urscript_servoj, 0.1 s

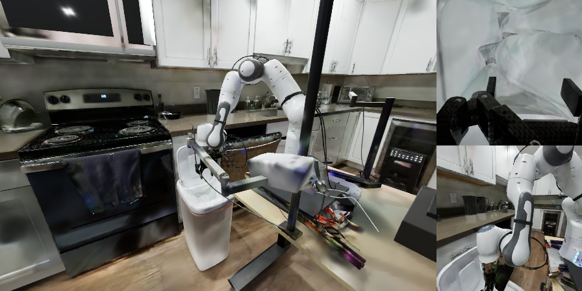R joints 25 40 10 -127 -10 163 48, 392 315 -253, -10 1 -100, 8 100 1, 72. Camera -461 827 323, 77 -54 -34, -58 -82 0
servoj([0.4390, 0.6954, 0.1785, -2.2213, -0.1665, 2.8447, 0.8318])
rq_move(44)

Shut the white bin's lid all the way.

servoj([0.4245, 0.6191, 0.1857, -2.2336, -0.1623, 2.7960, 0.8232])
rq_move(94)
